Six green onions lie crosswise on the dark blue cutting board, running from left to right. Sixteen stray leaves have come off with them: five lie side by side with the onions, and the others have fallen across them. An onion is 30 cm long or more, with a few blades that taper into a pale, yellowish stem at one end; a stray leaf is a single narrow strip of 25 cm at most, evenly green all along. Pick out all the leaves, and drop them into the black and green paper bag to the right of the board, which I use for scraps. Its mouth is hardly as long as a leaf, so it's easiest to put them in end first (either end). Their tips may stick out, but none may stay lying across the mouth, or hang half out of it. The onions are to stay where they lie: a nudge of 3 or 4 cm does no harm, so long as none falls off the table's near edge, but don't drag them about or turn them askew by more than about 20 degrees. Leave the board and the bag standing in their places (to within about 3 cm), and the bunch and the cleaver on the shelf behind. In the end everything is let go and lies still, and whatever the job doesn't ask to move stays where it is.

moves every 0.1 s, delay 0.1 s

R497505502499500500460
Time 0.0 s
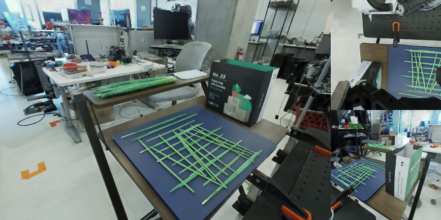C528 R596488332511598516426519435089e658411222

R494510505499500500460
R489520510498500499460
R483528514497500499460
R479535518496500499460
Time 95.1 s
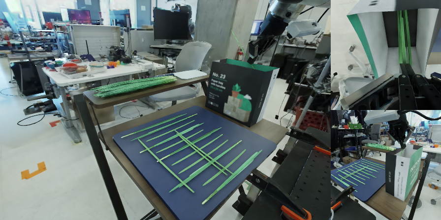C528 R584532416488592538415510448005e613408301

R503506504504499501496
R503505504504499501496
R504504504504499500495
R504504503503499500495
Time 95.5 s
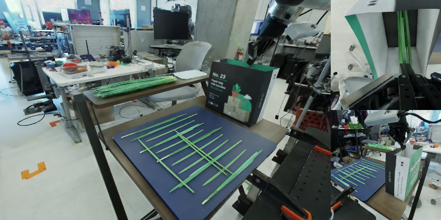C528 R584533417488591539415510449005e613408302

R504504503503499500495
R503503502503499500495
R502502502
hold
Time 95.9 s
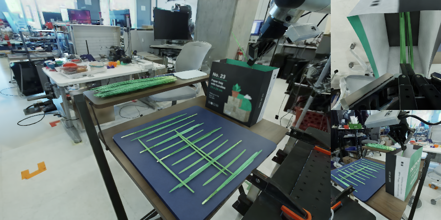C528 R585534417487590541415511448005e613409302

hold
hold
hold
R500498500500500500525
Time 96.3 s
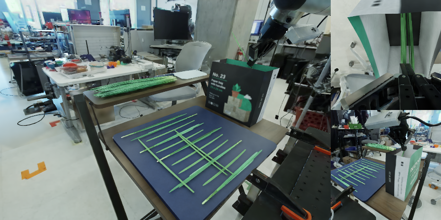C528 R585534417487590541415512448005e613409303

R500497500500500500525
R496489495498500500528
R493481491497500499518
R485474481495500498508
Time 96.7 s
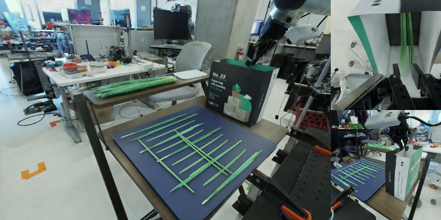C528 R585534417487590542415512448030e613408302

R480470471492500497500
R475472461490501496500
R474477455489501496500
R476484452489502495500
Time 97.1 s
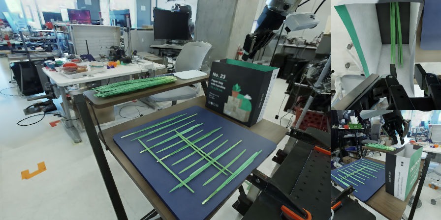C528 R577527412488592537417511446034e613405296

R479490451489502495500
R481496452489502494500
R482499453489503493500
R482502454489503493500
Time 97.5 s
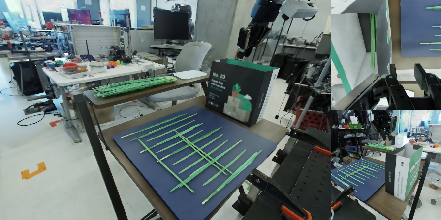C528 R567525400491596528418508444034e613403290

R481503455489503493500
R480505456489502493500
R480506457489502492500
R481508459489502492500
